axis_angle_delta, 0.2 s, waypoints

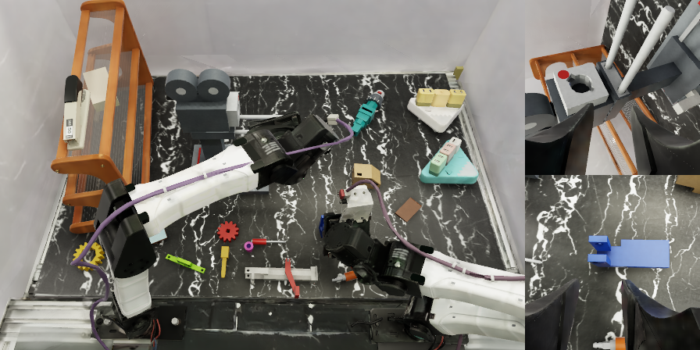R 183 -133 93, 81 19 -56, 18 -98 -8, 41. L 340 39 255, 87 16 -47, -43 -24 -87, 34. Camera -172 -4 921, 52 4 -85, 2 -100 -4

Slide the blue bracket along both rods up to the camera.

right position: 0.0 0.1 -1.2; rotation: -0.69 -0.61 -0.39 4.2; gripper: 4.2
left position: 0.0 0.0 0.0; gripper: 3.5
